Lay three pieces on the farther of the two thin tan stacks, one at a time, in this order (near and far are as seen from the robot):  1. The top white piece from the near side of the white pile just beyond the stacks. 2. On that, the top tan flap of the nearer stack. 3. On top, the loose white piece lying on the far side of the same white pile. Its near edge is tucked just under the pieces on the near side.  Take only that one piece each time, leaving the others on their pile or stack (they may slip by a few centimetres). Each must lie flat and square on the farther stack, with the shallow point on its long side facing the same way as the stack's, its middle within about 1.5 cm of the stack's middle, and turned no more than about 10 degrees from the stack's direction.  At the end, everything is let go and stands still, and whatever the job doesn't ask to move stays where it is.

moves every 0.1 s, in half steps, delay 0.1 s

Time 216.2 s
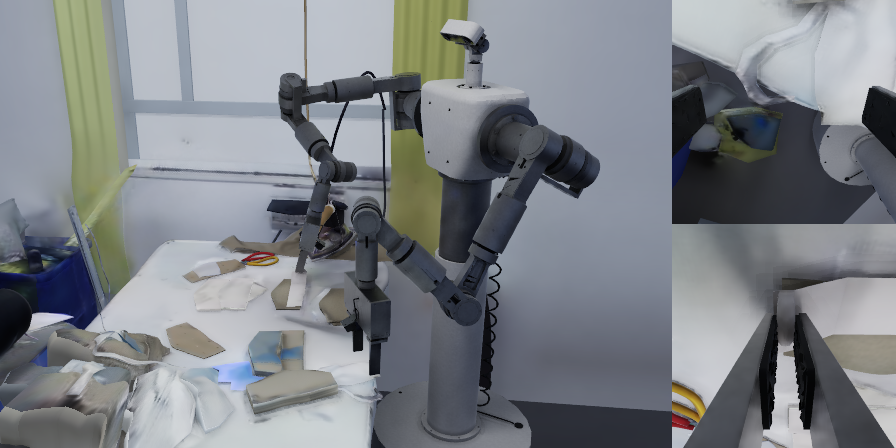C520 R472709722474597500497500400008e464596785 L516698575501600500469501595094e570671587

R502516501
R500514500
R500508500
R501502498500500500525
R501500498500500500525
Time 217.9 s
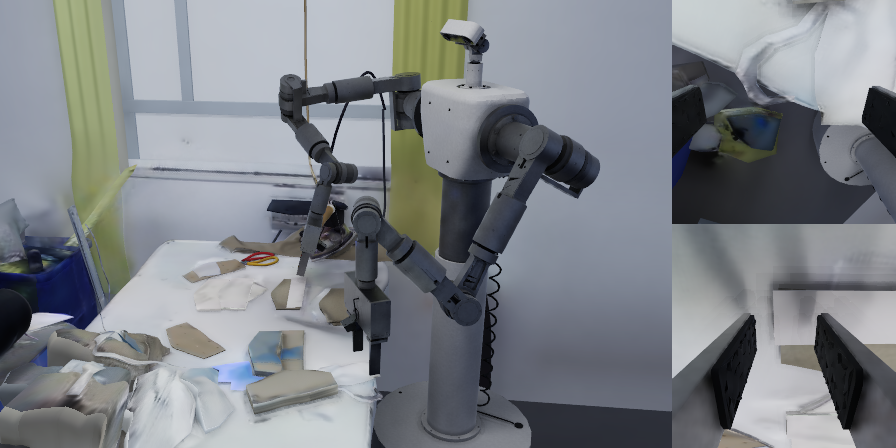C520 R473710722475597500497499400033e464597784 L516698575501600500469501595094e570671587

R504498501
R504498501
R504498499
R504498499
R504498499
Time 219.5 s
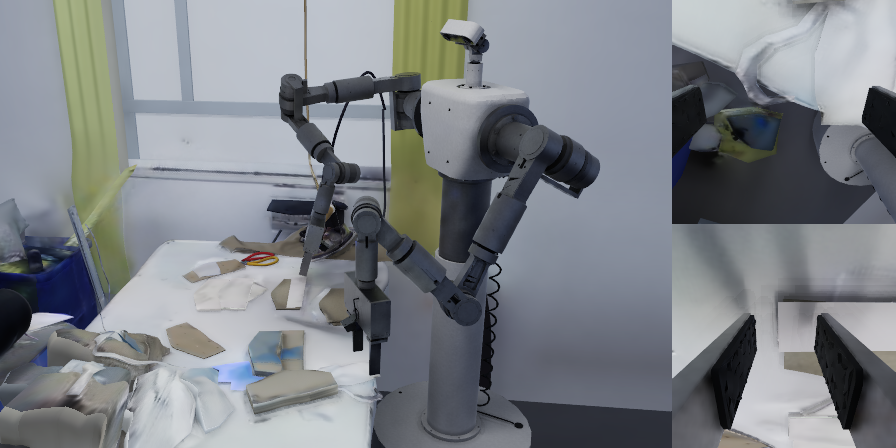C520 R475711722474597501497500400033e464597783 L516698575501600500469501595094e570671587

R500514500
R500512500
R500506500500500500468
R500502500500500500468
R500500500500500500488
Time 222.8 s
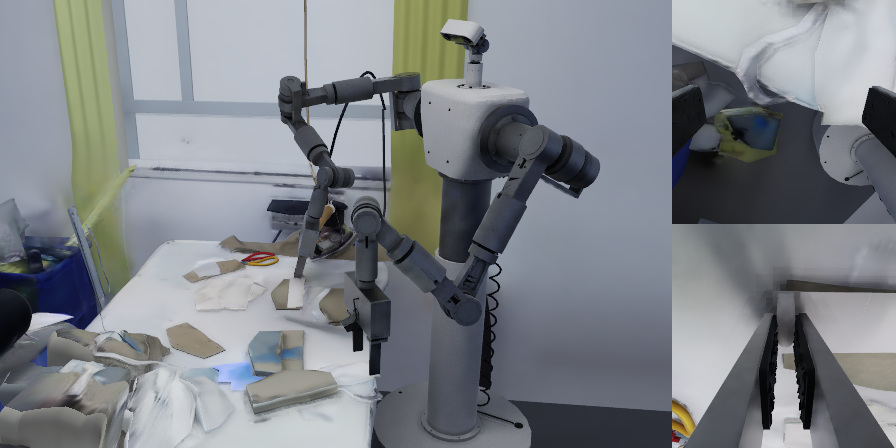C520 R470713723474597500501500400008e464598785 L516698575501600500469501595094e570671587

R500500500500500500493
R500488500
R500476500
R500472500
R498476499
R498488499
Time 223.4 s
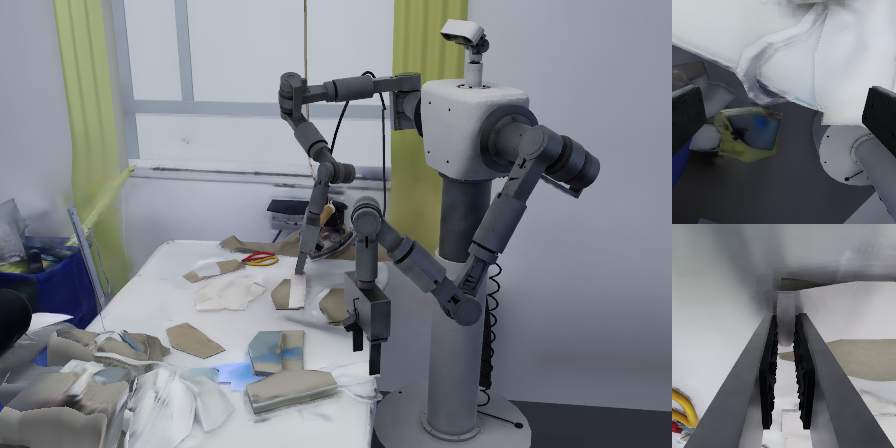C520 R471710722475597499501499400008e464595785 L516698575501600500469501595094e570671587

Re501488496
Re501490496
hold
hold
hold
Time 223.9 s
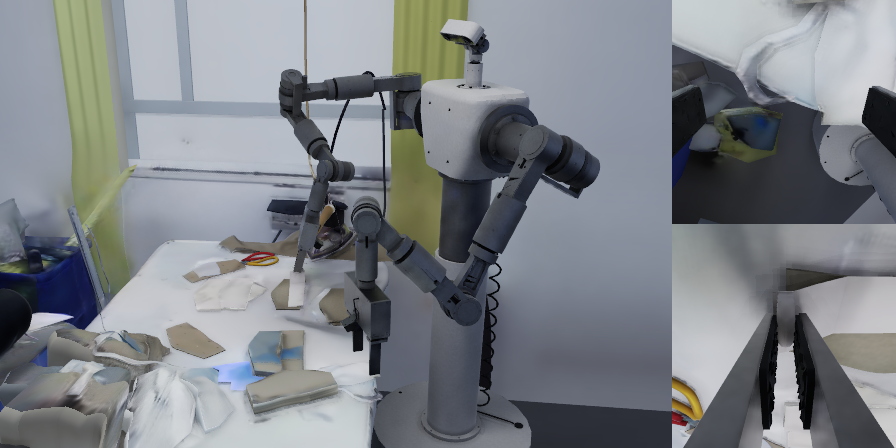C520 R470708723474597500501500400008e464593785 L516698575501600500469501595094e570671587

R499488496
R501476492
R500474489499500497493
R499474491
R499474491
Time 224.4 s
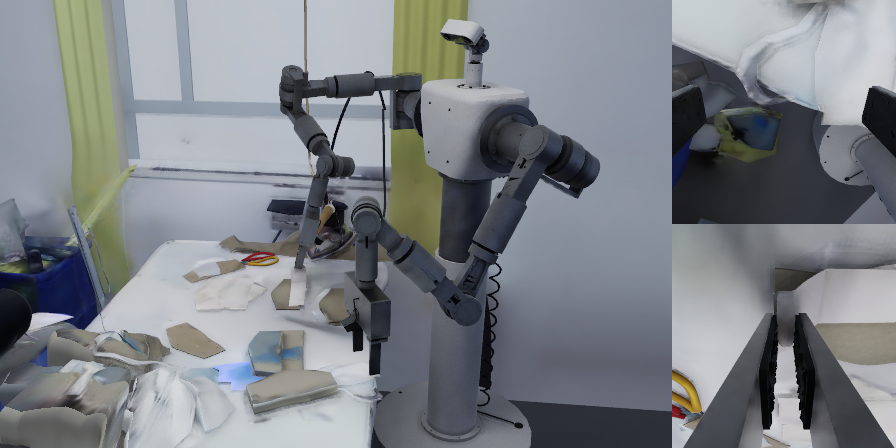C520 R471703720476597499501499400008e464590785 L516698575501600500469501595094e570671587

R500474489499502497493
R500474489
R498480493
R498482493
R500478489499500497493
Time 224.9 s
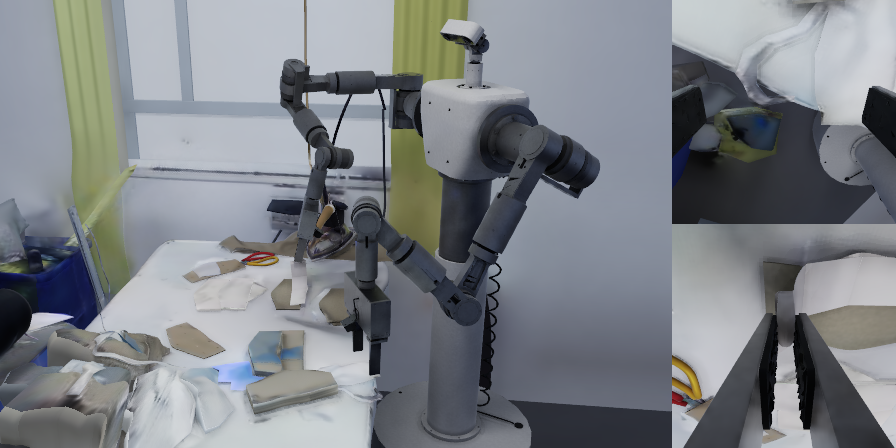C520 R471697718477597498500498400008e465585784 L516698575501600500469501595094e570671587

R498474487
R499474485e505474493
R500476487499500497493
R501476485
R498476487
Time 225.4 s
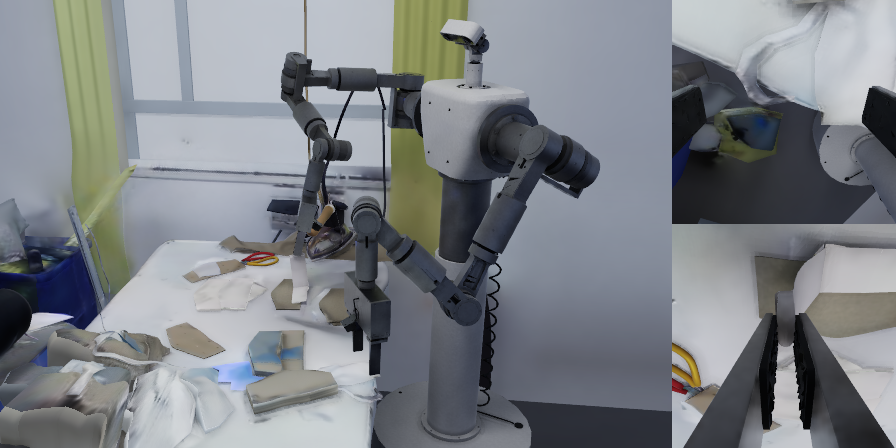C520 R471691715479598498500498400008e465581784 L516698575501600500469501595094e570671587

R497482490498502499493
R500482489
R499480485499500497493
R498478482
R500478483499500497493
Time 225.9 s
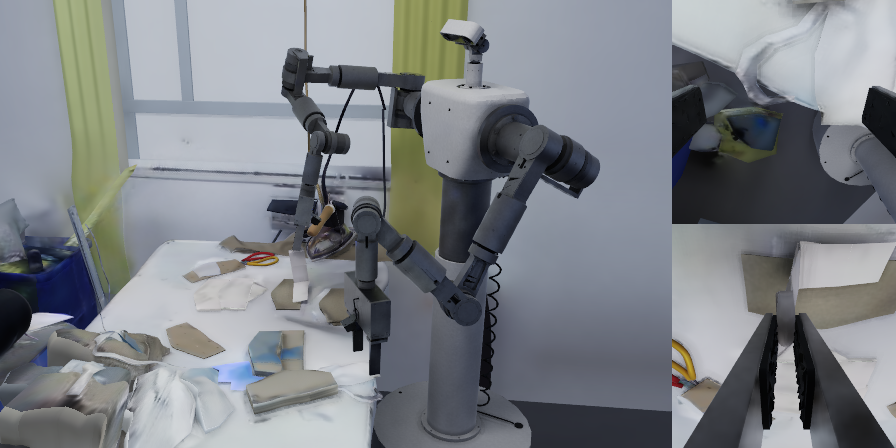C520 R470686712480598496499496400008e466578783 L516698575501600500469501595094e570671587

R500476483
R499476485499502497493
R500478483
R498484487
R498486487499500497493
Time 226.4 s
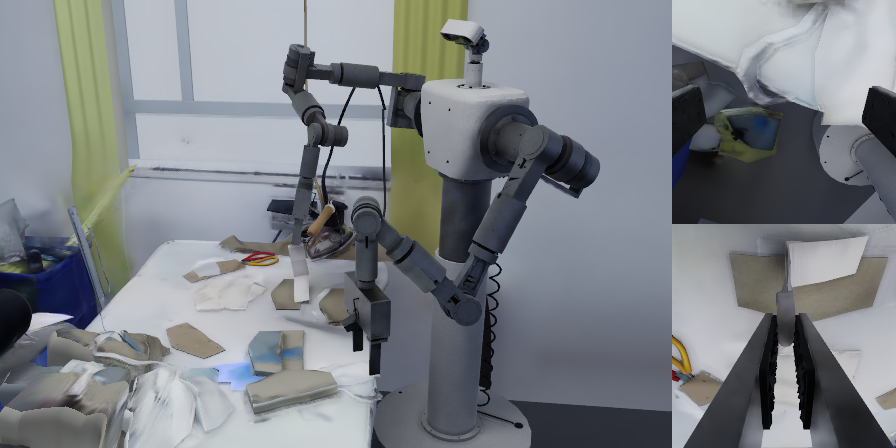C520 R470680707482598496498495400008e467575782 L516698575501600500469501595094e570671587

R498482482
R499480480499500497493e509482486
R499482480
R497480480499500497493
R499480480
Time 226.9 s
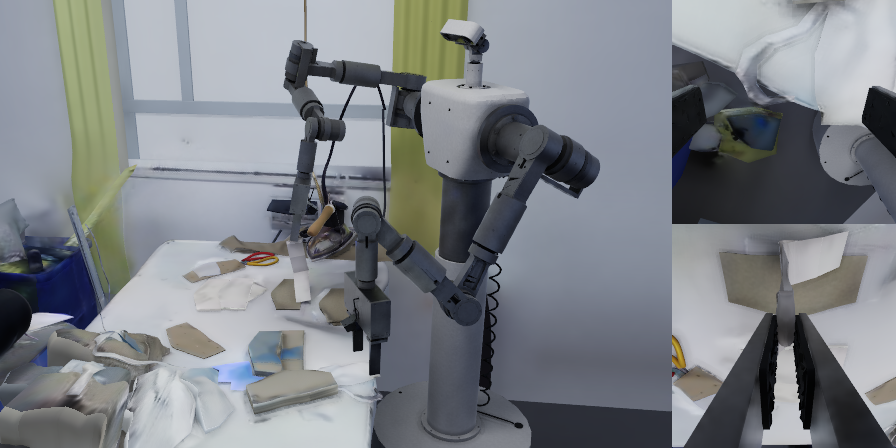C520 R469675703485599495498495400008e468572779 L516698575501600500469501595094e570671587

R499480480499502497493
R499488485
R498490482
R497488478499500497493
R498488476
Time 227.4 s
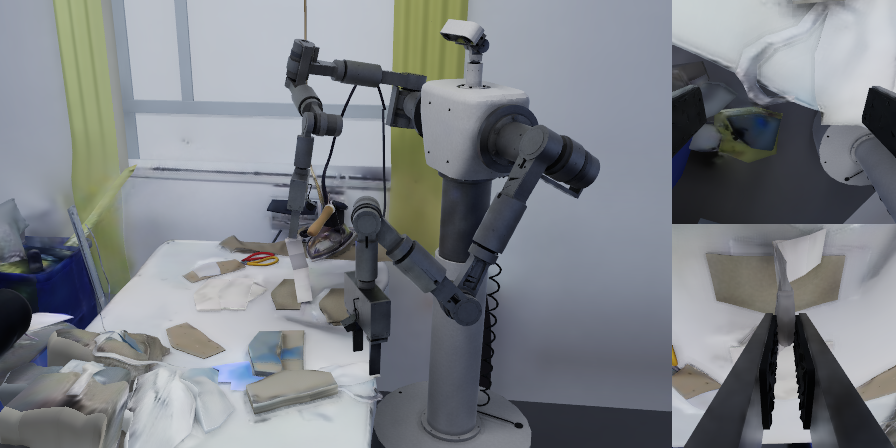C520 R469671697487599494497493400008e470571776 L516698575501600500469501595094e570671587

R498488476
R499488474499500497493
R499488474
R498488476
R500492483
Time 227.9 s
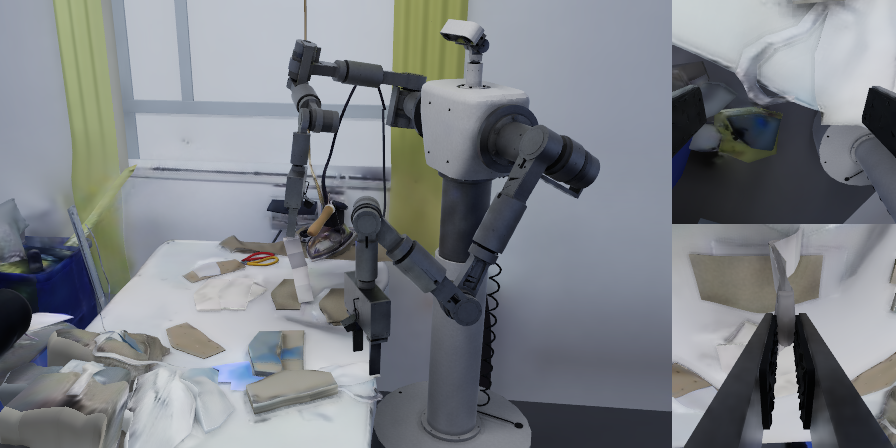C520 R468668691488599493497493400008e471571772 L516698575501600500469501595094e570671587

R498494482499500497493
R496492475
R497492473
R497494473
R497494473
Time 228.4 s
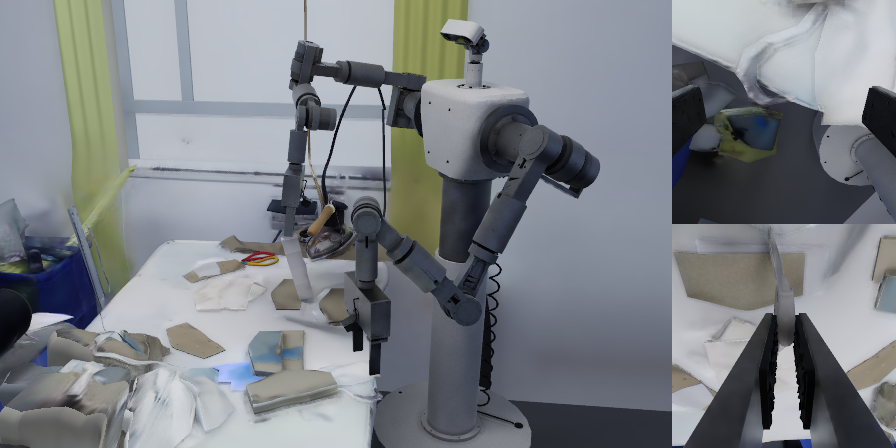C520 R466665684489599492497492400008e474572766 L516698575501600500469501595094e570671587

R497492473499502497493
R497492473
R498496482
R499498480
R496498475
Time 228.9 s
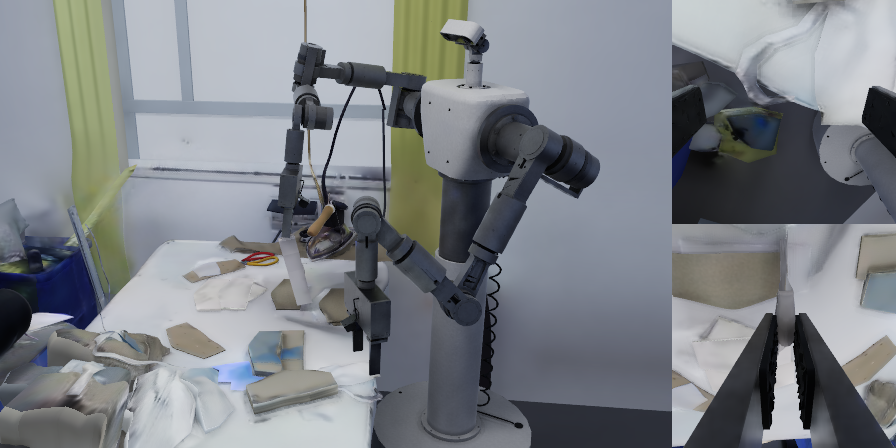C520 R465664678490599492495492400008e476573761 L516698575501600500469501595094e570671587

R497496473
R497496473
R498498471499500497493
R497498473
R496498475
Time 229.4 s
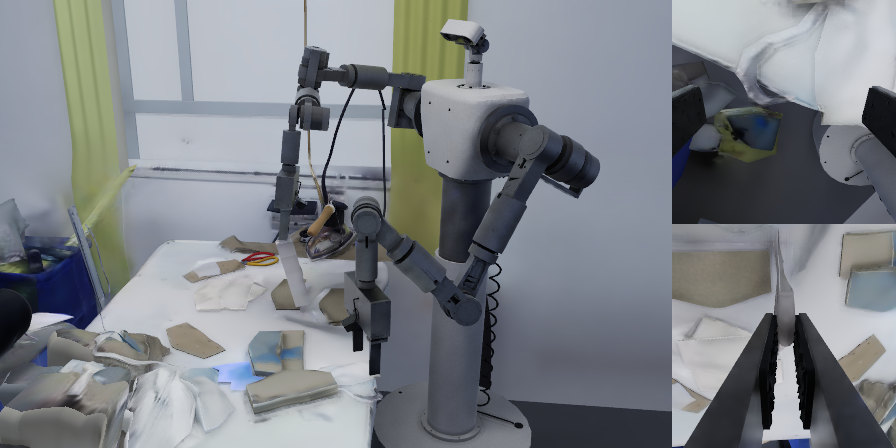C520 R464663670491599492495491401008e480575754 L516698575501600500469501595094e570671587

R499498480
R500496483e507516486
R498492482e507516486
R500492483
R501492485
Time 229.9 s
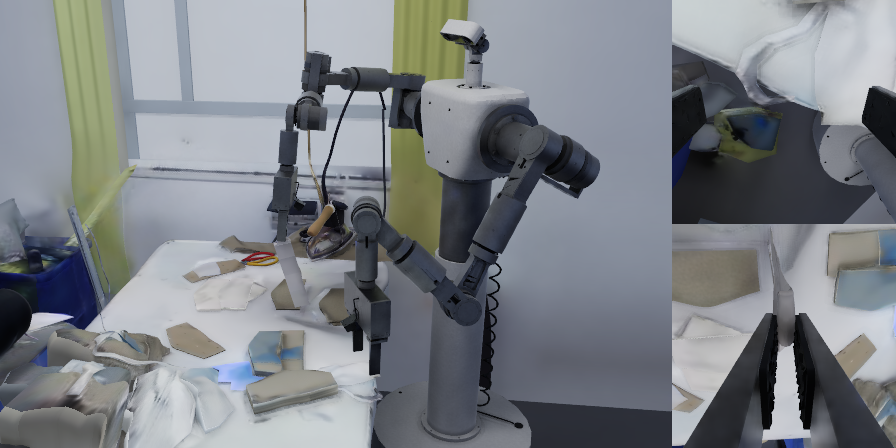C520 R463661666491599492495491401008e483577749 L516698575501600500469501595094e570671587

R500494487
R498494489
R500494489
R499494491
R499496491e502512494
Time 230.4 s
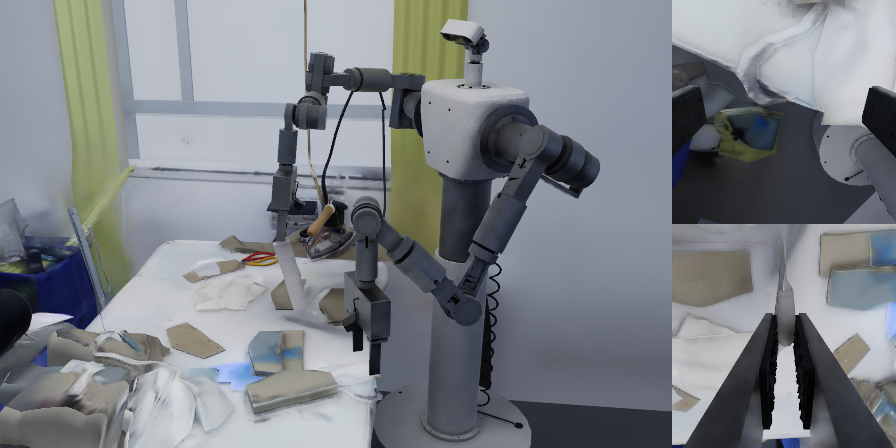C520 R463660663492599492495491400008e486578745 L516698575501600500469501595094e570671587

R499496491e502514494
R500498494
R500498494
R500498494
R500496494
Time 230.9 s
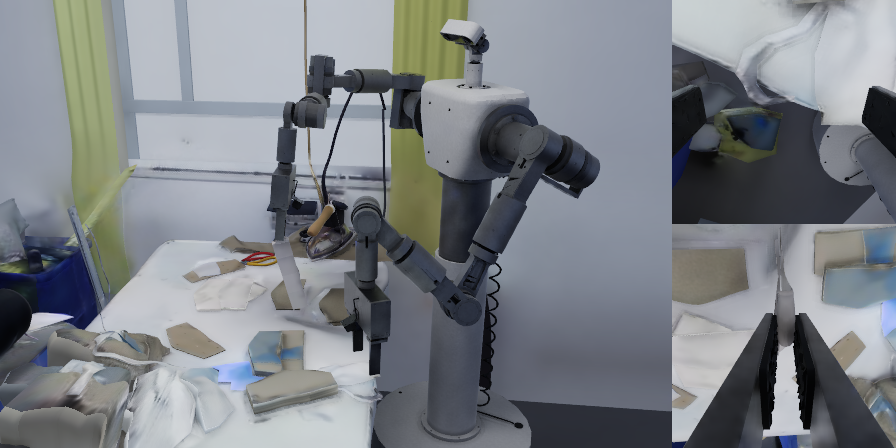C520 R463659661491599492495491401008e487579743 L516698575501600500469501595094e570671587

R499496496
R501498496e498510499
R501498496e498512499
R499500496
R499498496
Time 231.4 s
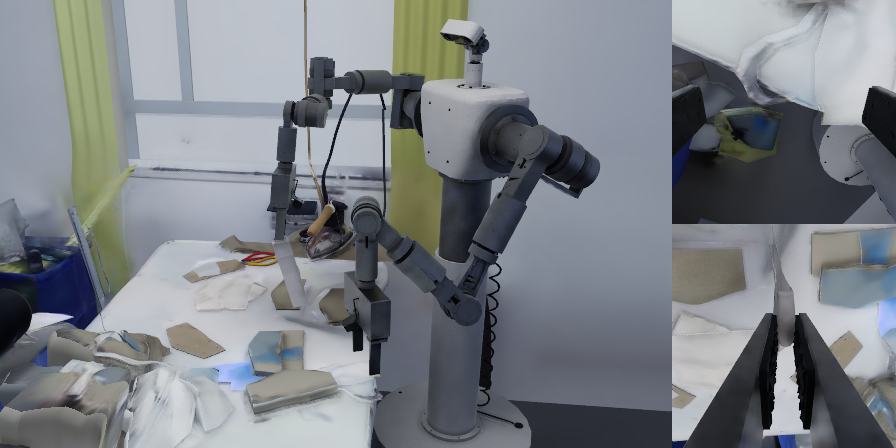C520 R462658660491599492495491401008e489581742 L516698575501600500469501595094e570671587

R499498496
R499498496
R499496496
R499496496
R499498496e501510498
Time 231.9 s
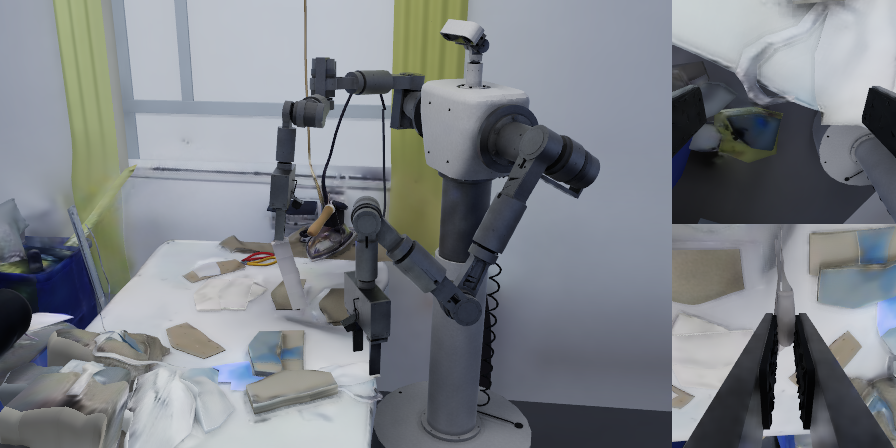C520 R462658659492599492495491400008e490581740 L516698575501600500469501595094e570671587

Re497510501
hold
hold
hold
hold
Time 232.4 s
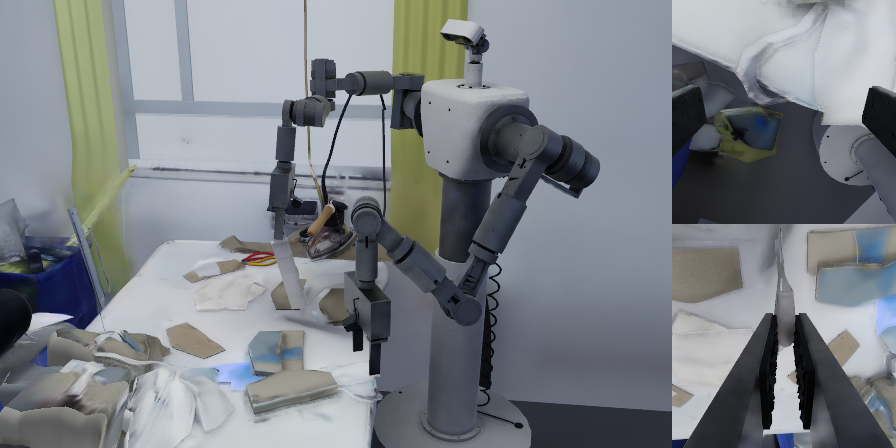C520 R462657658491599492495491401008e490582739 L516698575501600500469501595094e570671587

hold
hold
hold
hold
hold
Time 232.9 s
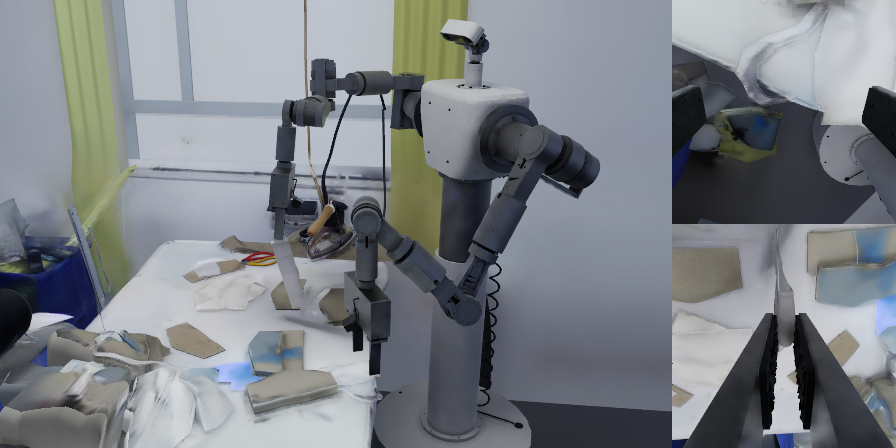C520 R462657658491599492495491401008e491582739 L516698575501600500469501595094e570671587

hold
hold
hold
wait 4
R502500501494508487493
R502500501488516474493
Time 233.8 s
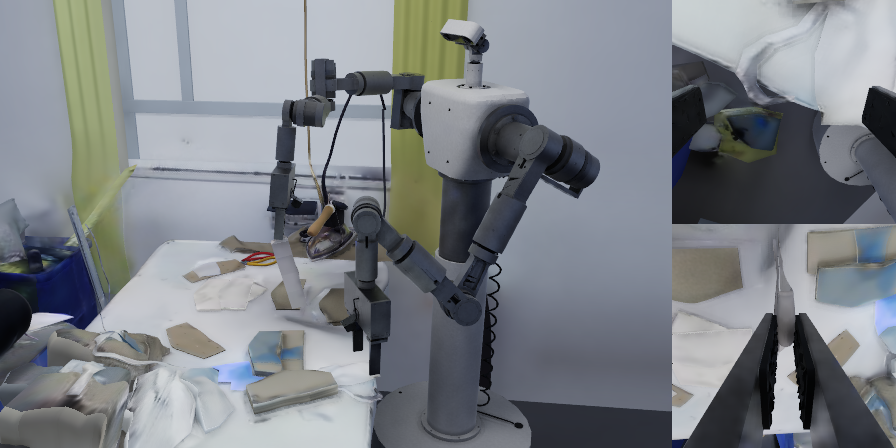C520 R463657658493599491494490401008e490582740 L516698575501600500469501595094e570671587

R497502501487520470493
R500502500489520471493
R502500501489518471493
R500500500487518470493
R500502500487518470493
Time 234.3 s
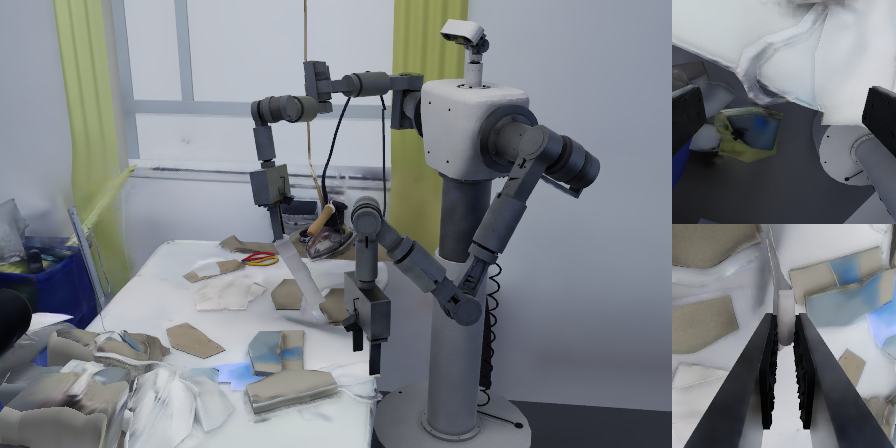C520 R463657658517596479474484405008e488584742 L516698575501600500469501595094e570671587

R500502500489518471493
R500500500489518471493
R502498501487518470493e485518512
R500500500487518470493e475528523
R497502503489520471493
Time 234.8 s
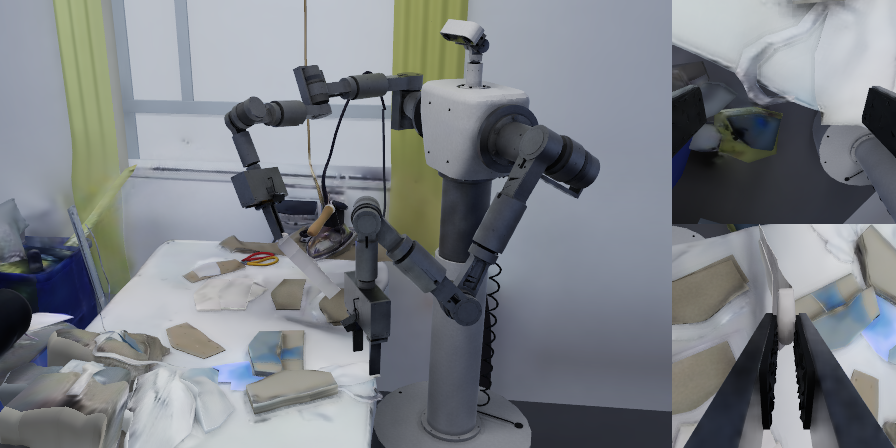C520 R463657658540583462452484414008e485588744 L516698575501600500469501595094e570671587

R500500500490518469493
R498500499490518469493e473542528
R497502501493510483493
hold
hold
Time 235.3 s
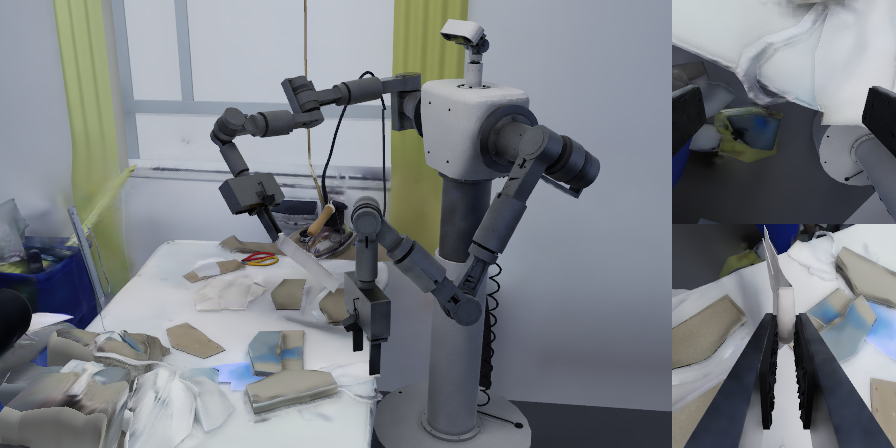C520 R462658659549572451438489422008e480594749 L516698575501600500469501595094e570671587

hold
hold
hold
hold
hold
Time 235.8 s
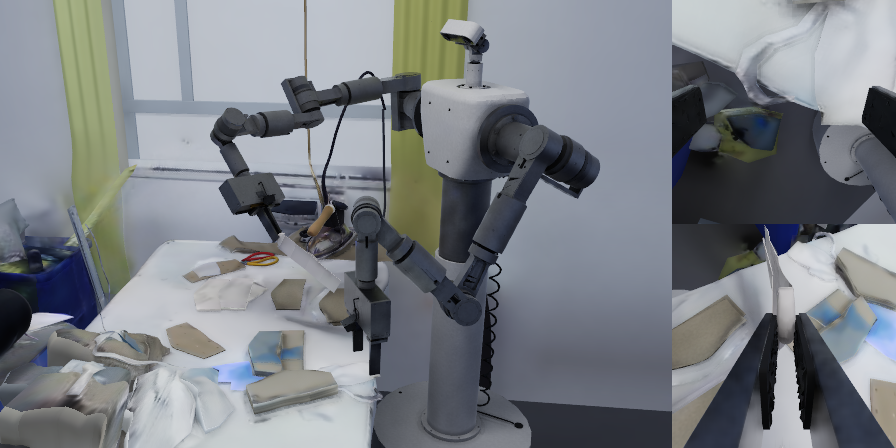C520 R462658659549572451438489422008e480594749 L516698575501600500469501595094e570671587

hold
hold
hold
R500500500500510487493
R500500500502520475493
R503500499504522472493
